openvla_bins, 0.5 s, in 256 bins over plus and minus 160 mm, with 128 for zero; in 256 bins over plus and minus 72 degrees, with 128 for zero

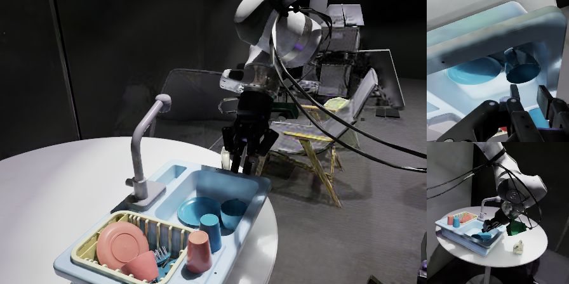R 59 55 705, -24 96 -17, 75 7 -65, 23. Camera 497, 0 -90 -43

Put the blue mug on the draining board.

122 133 100 165 105 104 73
